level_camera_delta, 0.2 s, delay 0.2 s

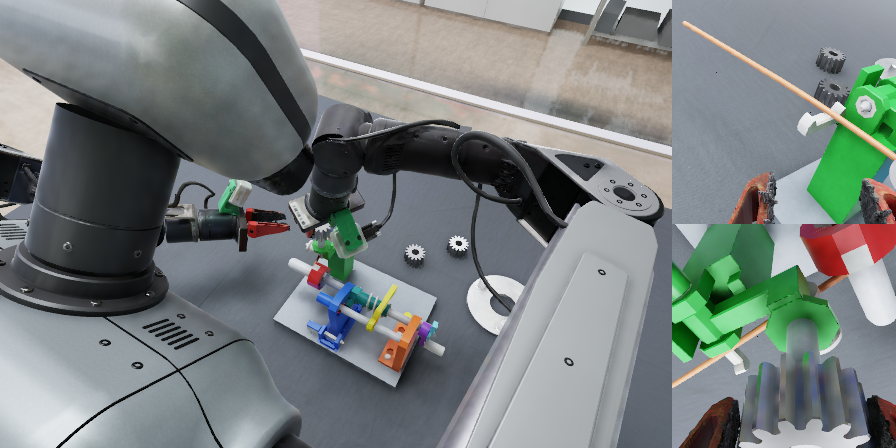R -25 502 436, -13 96 24, -87 1 -49, 42. L -106 562 490, 94 24 26, 31 -24 -92, 28. Camera 696, 0 76 66, 100 0 0

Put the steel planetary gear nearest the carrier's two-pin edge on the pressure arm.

R499532498499500500458 L500500500500500500501
